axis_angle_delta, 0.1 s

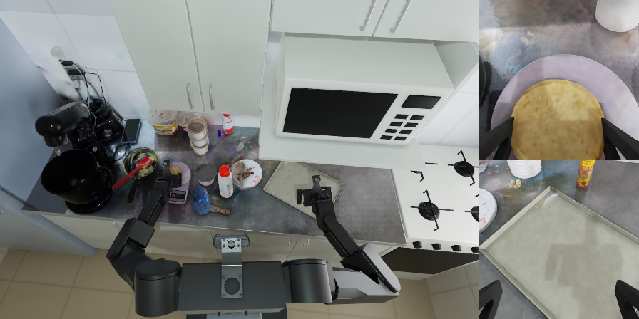R 424 -336 165, 77 6 -64, 8 -100 0, 100. L 583 304 51, 75 -7 -65, -10 -100 0, 74. Camera -117 -19 1274, 54 -1 -84, -3 -100 0

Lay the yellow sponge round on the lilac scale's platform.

right gripper: 10.0
left position: 0.1 -0.8 -0.1; rotation: -0.11 -0.02 -0.99 0.7; gripper: 7.4
